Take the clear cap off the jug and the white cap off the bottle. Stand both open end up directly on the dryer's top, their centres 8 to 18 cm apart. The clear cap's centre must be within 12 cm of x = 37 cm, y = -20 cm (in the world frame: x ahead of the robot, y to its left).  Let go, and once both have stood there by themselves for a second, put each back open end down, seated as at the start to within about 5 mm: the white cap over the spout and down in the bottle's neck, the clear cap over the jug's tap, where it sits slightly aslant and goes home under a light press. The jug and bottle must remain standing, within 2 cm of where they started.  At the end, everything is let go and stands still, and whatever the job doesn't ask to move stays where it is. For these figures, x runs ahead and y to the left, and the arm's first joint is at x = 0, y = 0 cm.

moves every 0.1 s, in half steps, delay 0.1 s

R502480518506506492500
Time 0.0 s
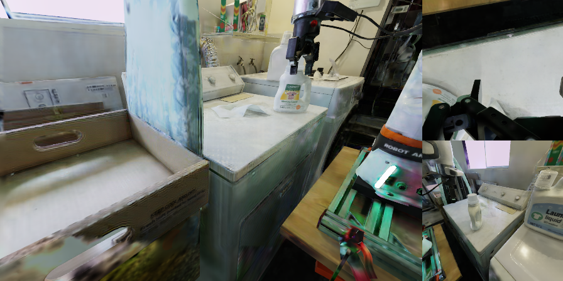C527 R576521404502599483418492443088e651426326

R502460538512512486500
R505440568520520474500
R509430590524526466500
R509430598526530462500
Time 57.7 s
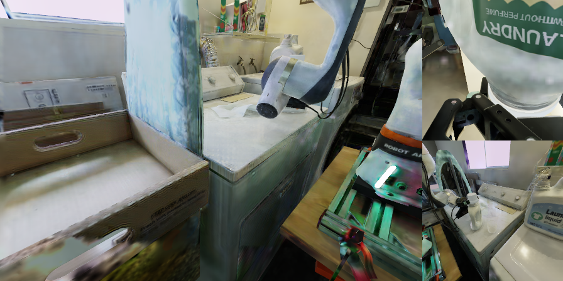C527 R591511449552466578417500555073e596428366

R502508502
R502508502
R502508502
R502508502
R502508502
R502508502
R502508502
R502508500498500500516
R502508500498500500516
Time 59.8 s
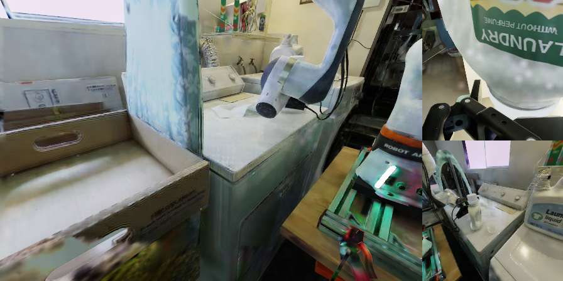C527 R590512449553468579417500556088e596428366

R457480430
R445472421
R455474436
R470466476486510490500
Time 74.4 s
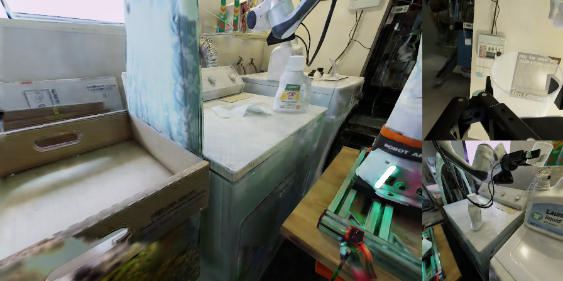C527 R614462525580491560441511580063e607429382

R513484572532494506490
R509486562526496502490
R504496550516498500490
R500504540510500500490
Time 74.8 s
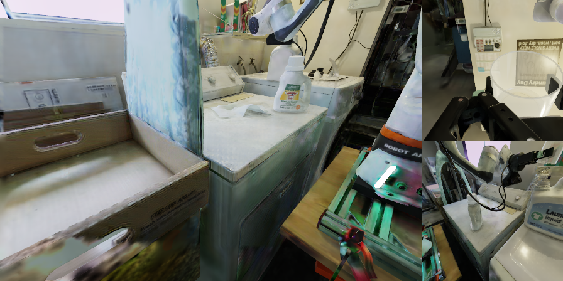C527 R617461533578485561438496578063e606432387

R498508532
R498508528
R500508526
R502508526
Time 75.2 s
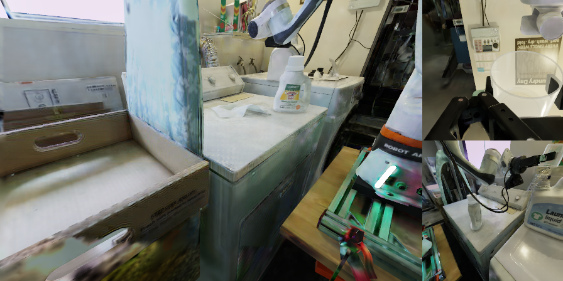C527 R616463535577484561437494577063e604434389

R504508526
R504502524
R504498522
R504494518
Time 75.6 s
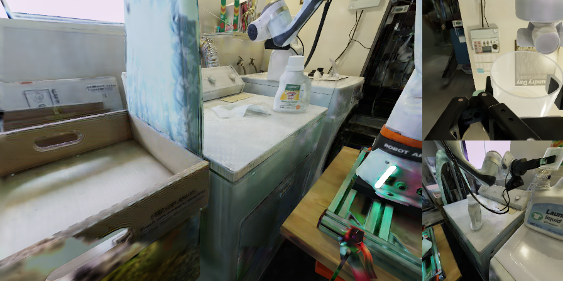C527 R616465536577484561437494577063e603435390

R502492518
R504492516
R502494514
R502498510
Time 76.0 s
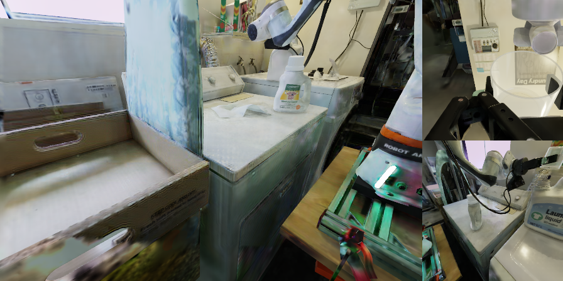C527 R616464538577483561437493578063e603436391

R500500506
hold
hold
hold
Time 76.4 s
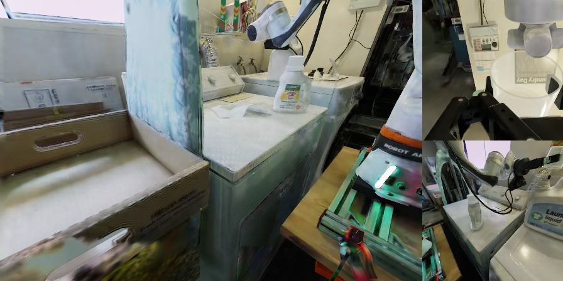C527 R616464539577482561437493578063e602436392

R502502496
R502502496
R502502496
R502502496
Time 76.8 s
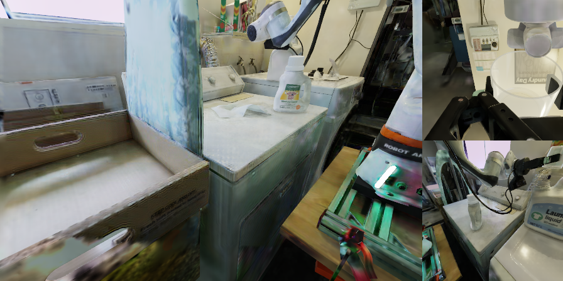C527 R616464539577482561438494578063e602437392

R502500496
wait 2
R498514496
R498530494502500498490
R494546494
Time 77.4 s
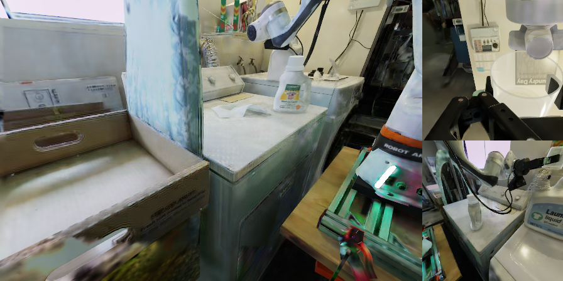C527 R617465539578483560438494578063e602437393

R492560494
R490564494
R488560492
R488544490506502498490
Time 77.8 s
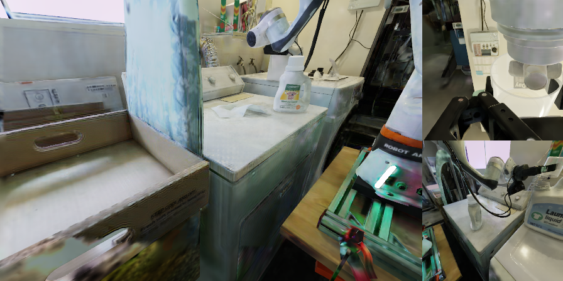C527 R616473540577483561437496578063e600439394

R490536488506502498490
R492528486506502500490
R492524486508502500490
R494522484508502500490
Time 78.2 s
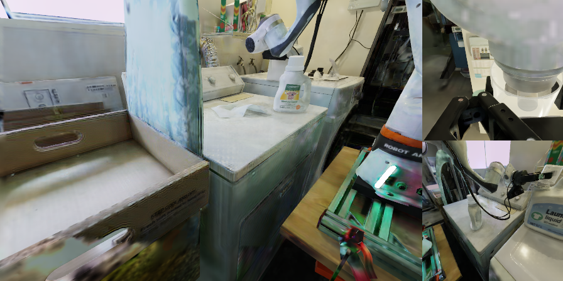C527 R615478540577483561437496578063e599440396

R494522484508502498490
R494522484506502498490
R494522484506504498490
R494520484508504498490
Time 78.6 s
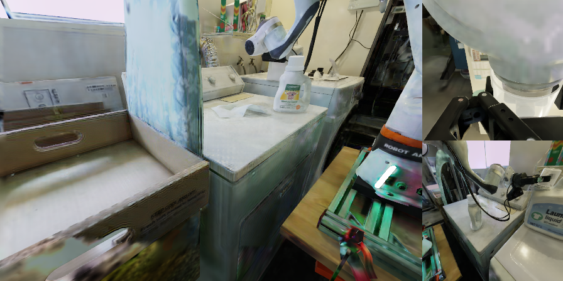C527 R615481540577483562437496578063e598441396

R494514484508502500490
R496510484508502500490
R496508486506502500490
R496508486506502498490
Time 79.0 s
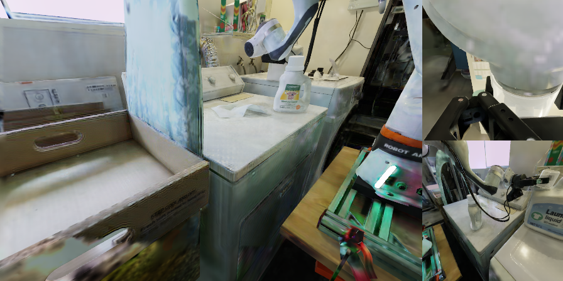C527 R614482539577483561437496578063e598442397

R496508486506502498490
R496508486506502498490
R496508488
R496508492
R500506496
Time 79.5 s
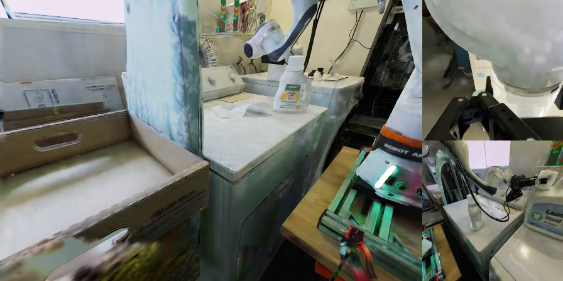C527 R614482538578481560438494578063e597442397

R500504496
R500504496
R500504498
R500504498
R500504498
R500504498
R500504498
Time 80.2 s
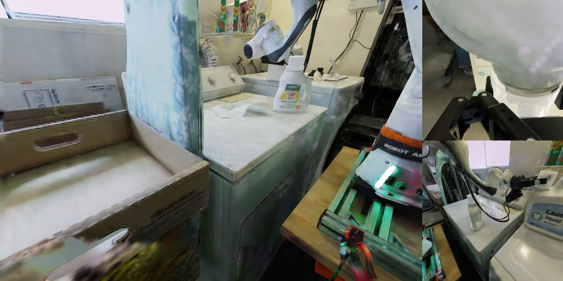C527 R614482538578480560438494578063e597442397

R500504498
R500504498
R500504498
R500502498
R500502498500500502526
R500502498500500502526
R500502498500500502526
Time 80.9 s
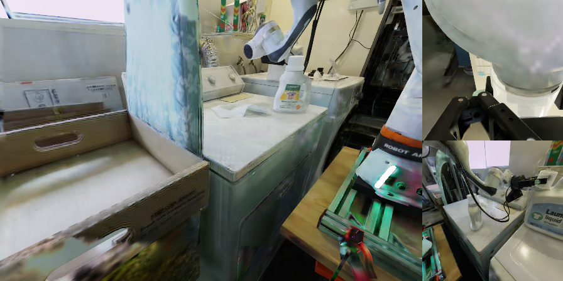C527 R614483538578481560438494578070e597442397

R500496500500500502519
R502484504500500500510
R502482506
R502482506
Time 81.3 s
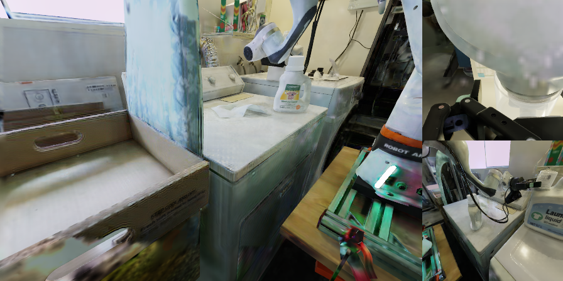C527 R614484537577481560438494578088e597442397

R502484506
R502488504
R502492504
R502498504
